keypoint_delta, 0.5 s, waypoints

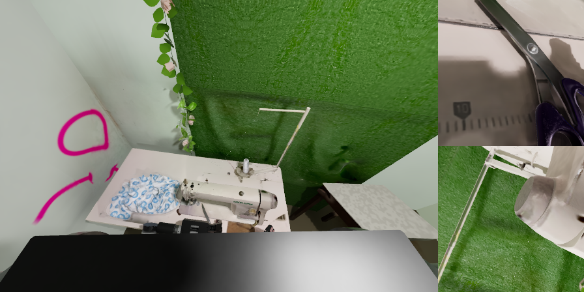R 315 813 127, -5 85 52, -74 -39 56, 75, tips -29 89 163, -11 167 191, -16 192 168, -14 210 139. L -69 959 155, 42 69 -59, -79 -5 -61, 71, tips -30 -96 158, 7 -183 188, -20 -193 156, -22 -208 125. Base. Camera 972, 0 76 65, 100 0 0

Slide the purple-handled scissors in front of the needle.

R500500500497498502503501497t500500500i500500500m500500500r501501501 L524498476590500541519499586t500500500i500500500m499501500r500500500 B500500500
